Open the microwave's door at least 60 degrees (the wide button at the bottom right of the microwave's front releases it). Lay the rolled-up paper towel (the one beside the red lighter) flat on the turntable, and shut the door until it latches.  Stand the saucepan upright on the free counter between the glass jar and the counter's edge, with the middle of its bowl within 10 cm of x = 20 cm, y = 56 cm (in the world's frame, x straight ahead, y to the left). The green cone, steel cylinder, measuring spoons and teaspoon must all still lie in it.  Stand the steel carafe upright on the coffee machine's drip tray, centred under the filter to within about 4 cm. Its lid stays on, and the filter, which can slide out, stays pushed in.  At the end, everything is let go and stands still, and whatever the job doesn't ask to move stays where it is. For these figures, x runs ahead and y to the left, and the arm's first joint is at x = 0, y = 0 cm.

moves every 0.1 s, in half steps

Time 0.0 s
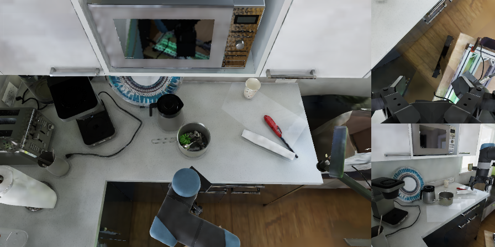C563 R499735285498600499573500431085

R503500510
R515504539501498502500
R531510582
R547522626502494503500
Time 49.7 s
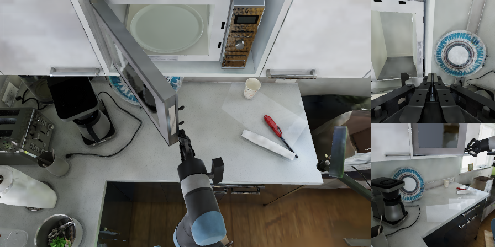C563 R495667324477524594506597477001

R472504481500506500499
R474504480
R474502480500506500499
R474502482
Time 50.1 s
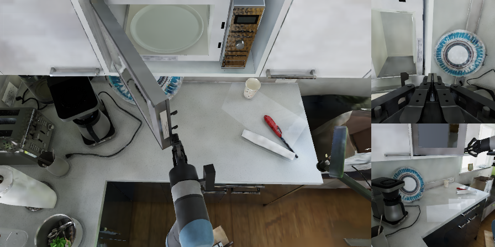C563 R491667321480524595505597477001

R472502484500506500499
R471504482
R471504482500506500499
R471502482500506500499
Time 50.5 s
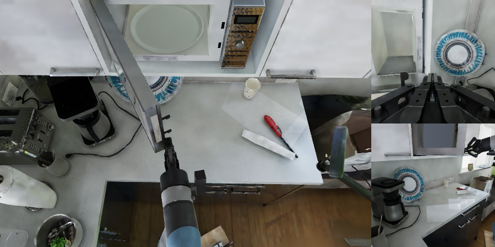C563 R486667318483524596504597477001

R469502483500506500499
R471502482500506500499
R472504484
R495502486497506500499
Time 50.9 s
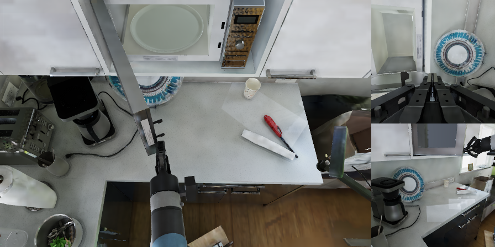C563 R481667315487524596503597476001

R514504489496508501499
R528502491494510499499
R527502492497510500499
R525500493497508500499
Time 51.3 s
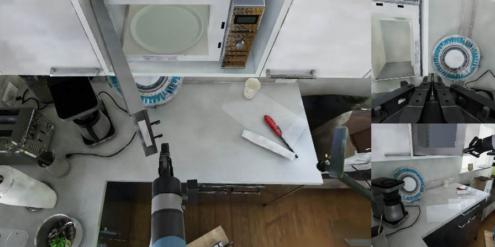C563 R485667313492526596502596474001

R524500492497508500499
R519500492497506500499
R518500494499506498499
R516500495499506498499
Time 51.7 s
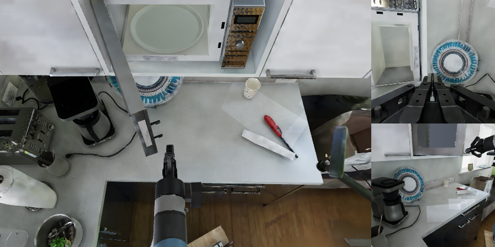C563 R489667312496528596501596472001

R516500495
R514500495497504500499
R512498496
R515490493497508500540
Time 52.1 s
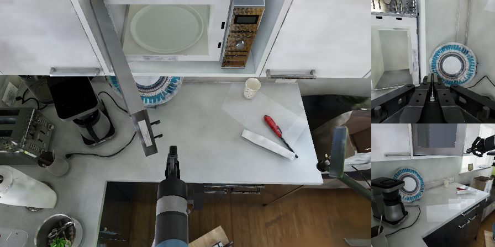C563 R491667311498529596500596471002

R520482490494512499540
R521478488492516499540
R514486492494510499540
R505494496499504498540
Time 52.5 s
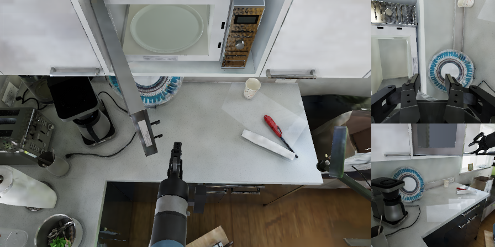C563 R494664310505533594498594467048

R500498500500500500531
R499500498500500500518
R500500500500500500506
hold
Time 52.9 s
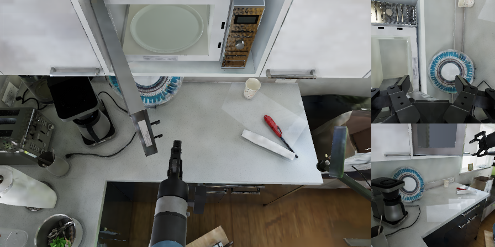C563 R494664310505532594498595468072

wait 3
R502502503
R512508509495500496500
R528516519487502490500
R543528530478502484500
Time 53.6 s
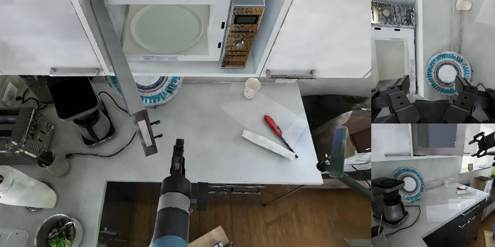C563 R497666312507537593502593463073

R556538540471502479500
R565550548466498476500
R575560553459496471500
R579572555451492467500
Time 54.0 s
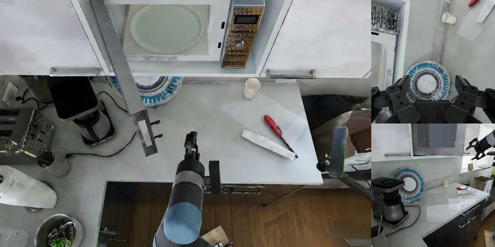C563 R509676320513555582516581443073

R581584556445488462500
R580596554438480460500
R579604553432474459500
R575610548427466458500
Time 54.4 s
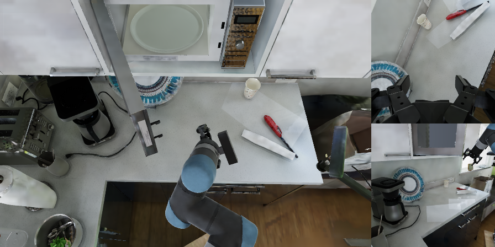C563 R524693330521579558541546422073

R570612544422460459500
R566614540419452461500
R561610536416448464500
R557608534414442468500
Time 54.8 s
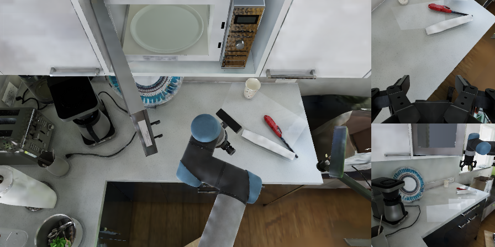C563 R536714337531593520570492429073

R550600532414440471500
R545594531413436476500
R539586533414436481500
R533580535416436484500
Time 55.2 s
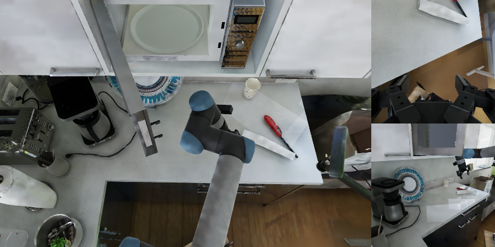C563 R544731342544588485585453476073

R528572536420440489500
R524564537424444491500
R519558538431450493500
R514550537438454495500
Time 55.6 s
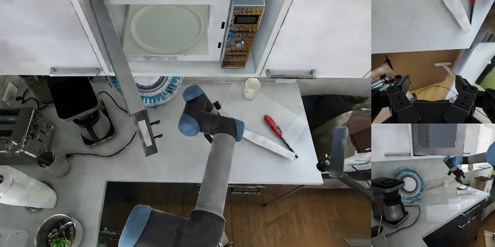C563 R548742349558573464581450529073

R509544534448462498500
R508534529456470499500
R504526522469478499500
R501516514479486499500
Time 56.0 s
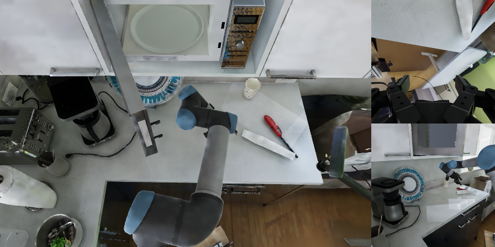C563 R549748354566562458573460555073

R501508507492494499500
R500502503
hold
hold
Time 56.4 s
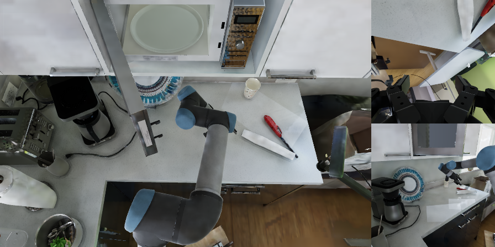C563 R549749354567561457572461557073

hold
R506508511497496502500
R522528538491490505500
R545558574481482508500
R567588605475474510500
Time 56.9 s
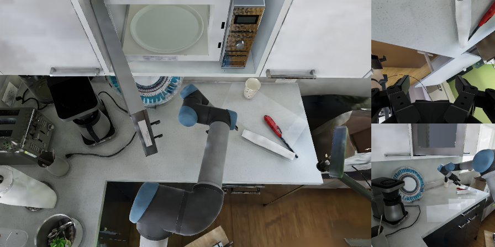C563 R554755363568560458569468565073

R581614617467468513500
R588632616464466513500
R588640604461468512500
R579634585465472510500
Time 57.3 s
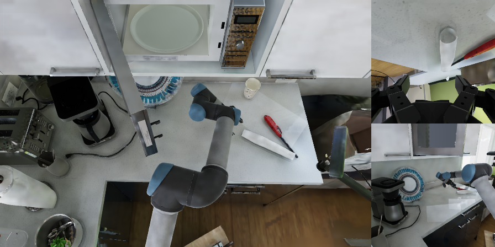C563 R569778383572556459555490583073

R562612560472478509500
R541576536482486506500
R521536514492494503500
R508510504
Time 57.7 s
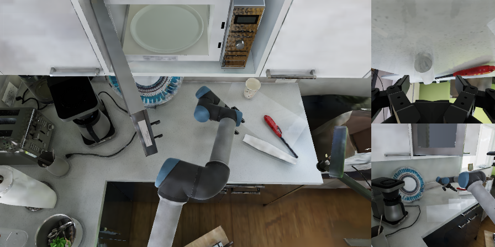C563 R575790389573555460548501588073

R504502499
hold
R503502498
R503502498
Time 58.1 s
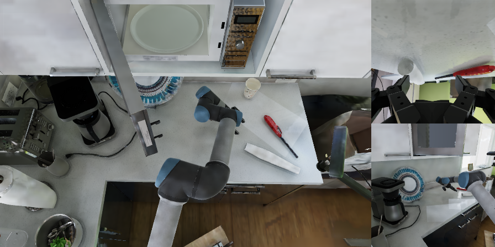C563 R575790389573555460548501588073

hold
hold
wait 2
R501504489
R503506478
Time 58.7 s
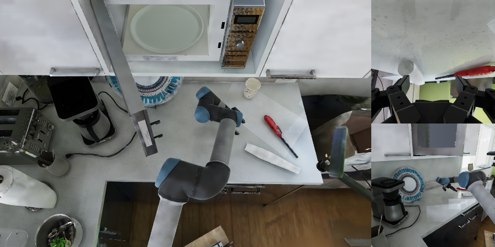C563 R576791388573555459548501588073

R505508468
R505504468
R505504468
R504504469
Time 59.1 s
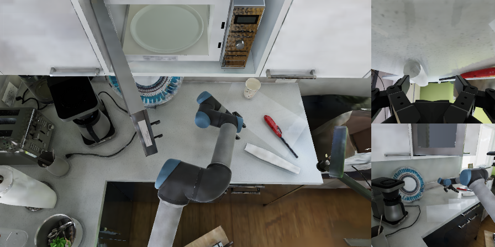C563 R577793382573555459548501588073

R504502476
R504502476
R505502474
R505504468
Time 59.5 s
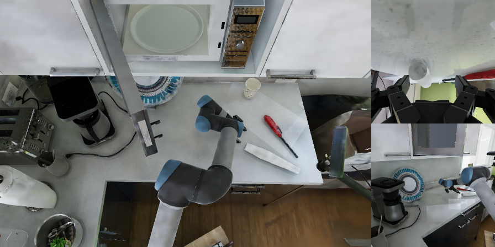C563 R577794377573555459548501588073

R505502468
R504502469
R503504468
R503502475500502500500
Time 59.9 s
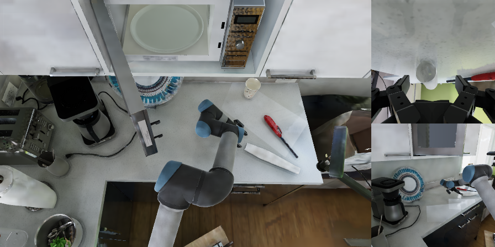C563 R578796372573555459548501588073

R511504481
R519506485
R523512484
R525512483
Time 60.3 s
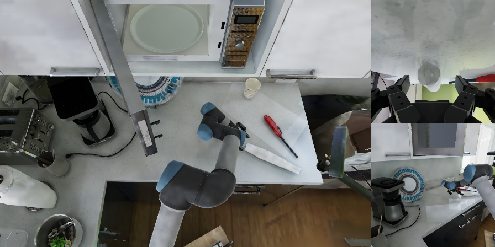C563 R581798369573555459549501587073

R525512486
R517510489
R516510488
R517514486
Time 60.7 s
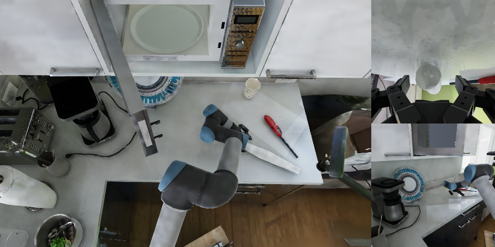C563 R585799367573555459549500587073

R524518482
R523516484
R522518483
R516514488
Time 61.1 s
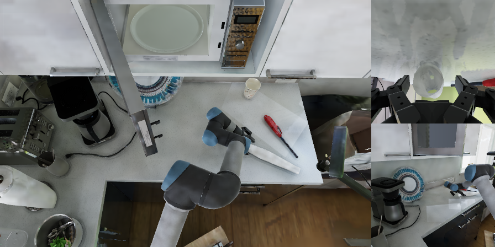C563 R589802364573555459549500587073

R508510491500500500460
R502506496500500500460
R500506497500500500460
R499504498500500500460
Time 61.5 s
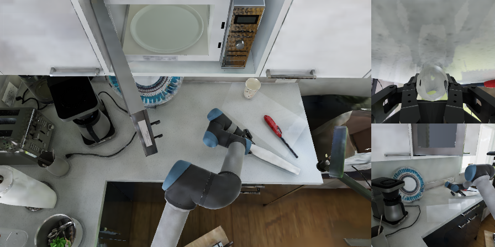C563 R590802364573555459549500587034

R499504498498500501461
R499502498498500501470
R500502500500500500470
R500500500500500500470
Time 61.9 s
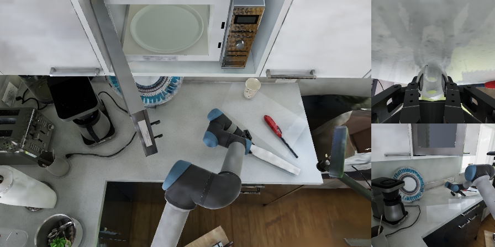C563 R590803364573555459549500587030

hold
hold
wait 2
R500488503500500497490
R501476502
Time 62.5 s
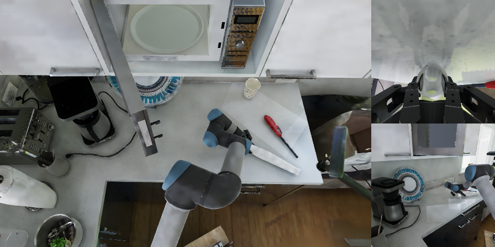C563 R590802363573554459549501587030

R500464500498500494490
R498460501
R498460501498500494490
R500460503
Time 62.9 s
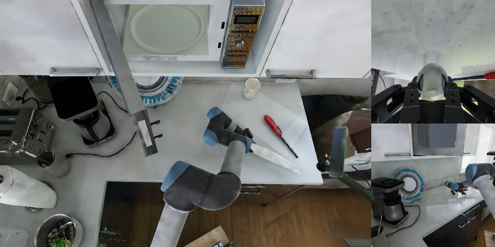C563 R590797363574552458549501587030

R500458503498500494490
R498468504
R498480504
R498490504
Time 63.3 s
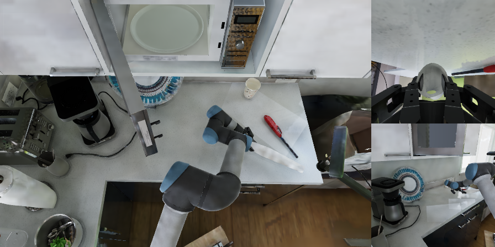C563 R590793363575550457549501587030

R498490504
R498490504
R500494503
hold
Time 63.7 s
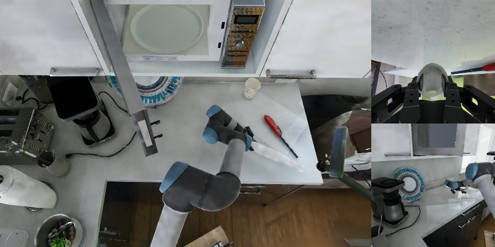C563 R590792364575550457549500587030

hold
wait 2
R499496498500498503490
R498484497499498506490
R498468494499496511490
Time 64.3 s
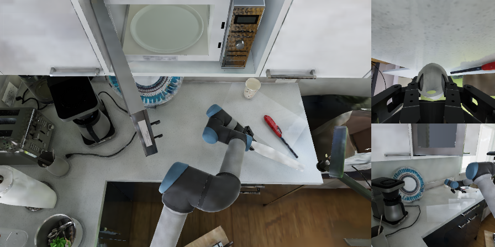C563 R590790364575551458548501588030

R497452490499496518490
R496436485498492524490
R491422482501490530490
R486408475499486534490
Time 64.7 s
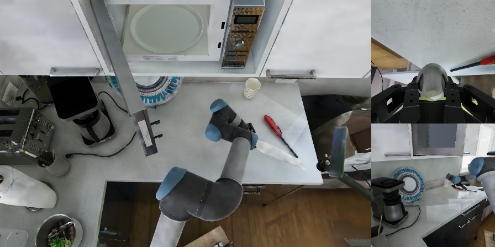C563 R588778362569562462543508590030

R481396472501482537490
R474386467501476540490
R466376466504470540490
R456368460506464541490
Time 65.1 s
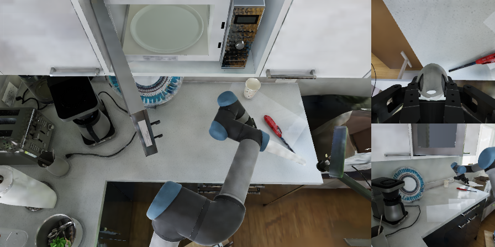C563 R583756357557578473525515596030

R447362455509460538490
R439358451512454539490
R429354448514450535490
R420354446516446531490
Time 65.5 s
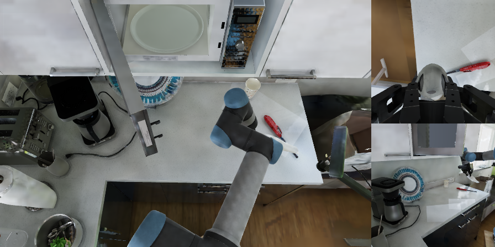C563 R571729349542591495493509599030

R411354440520442525490
R404356438523440520490
R398360435525438516490
R393366434526438510490
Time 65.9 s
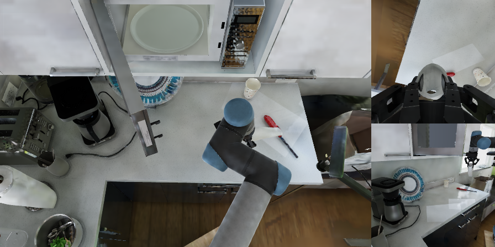C563 R553702338528593523456492589030

R389372432526438505490
R386380432527440499490
R389390432528442493490
R390402434527446492490
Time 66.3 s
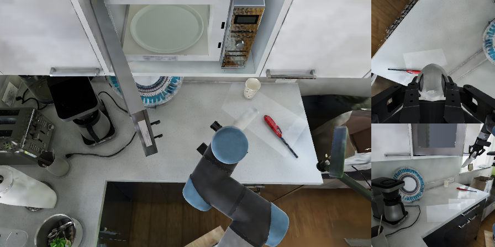C563 R533679325516587547426479564030

R395414437525450490490
R403426441524456489490
R414440448521460488490
R426452457519468488490
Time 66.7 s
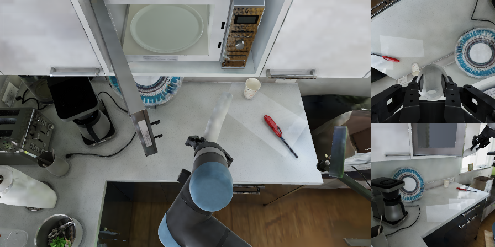C563 R515665315507577563410477538030

R439464464515474491490
R456476473512482493490
R475488484508488497490
R492498496
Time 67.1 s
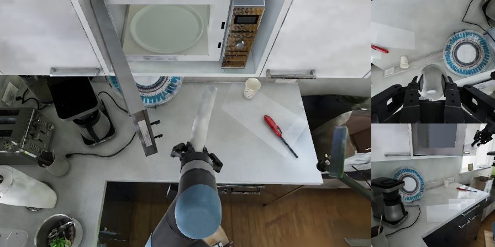C563 R507659310503572569406479526030

R500504500
R502506503
R502506503
R502506503
R502506503
R501504502
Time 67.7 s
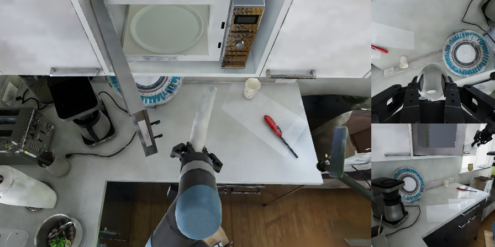C563 R507660310503572569406479525030

R501504502
hold
R503496510500498500490
R505480536503492498490
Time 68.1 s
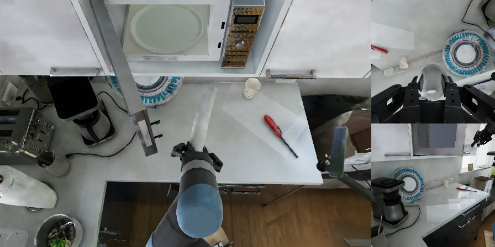C563 R507659311502572569405479525030

R507460578506482495490
R507442619512472493490
R503434657515464493490
R498436686518458491490
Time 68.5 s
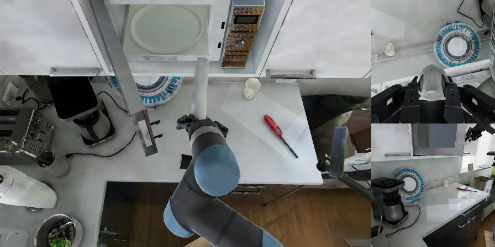C563 R509650334492567574402481507030

R488448712520454490490
R475464725524452489490
R459484727525452490490
R446504720525452490490
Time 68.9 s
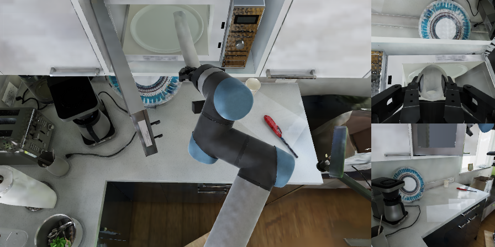C563 R504645374474557578404489475030

R435524703523456490490
R430536676521460491490
R431542642518466494490
R441536607515474496490
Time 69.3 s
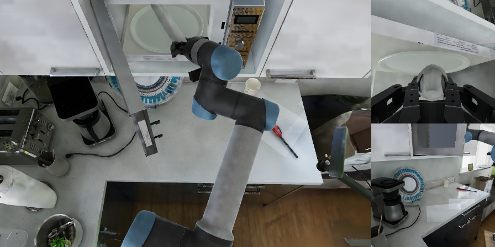C563 R493651404458549576412498452030

R460524566509484498490
R479510529504492499490
R492502506
R497498500
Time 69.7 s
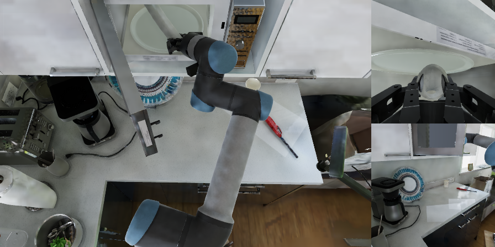C563 R489654410454548575415499448030

hold
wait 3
R499506511498500497490
R499512521494498495490
R499518528492498493490
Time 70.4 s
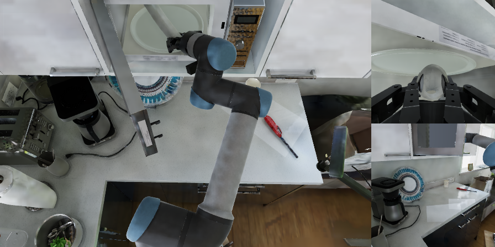C563 R489655413454550574415500447030

R501518527491498495490
R501520527491498495490
R502518529491498495490
R500514520495498496490
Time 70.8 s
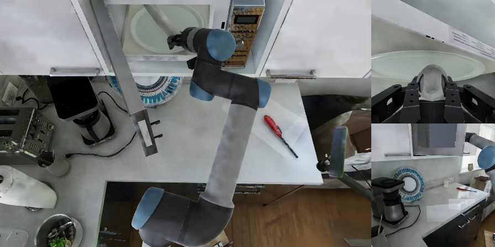C563 R489658417455555570416500446030

R500508510499500498523
R500504503500500500523
R500502500500500500523
R499500498499500498515
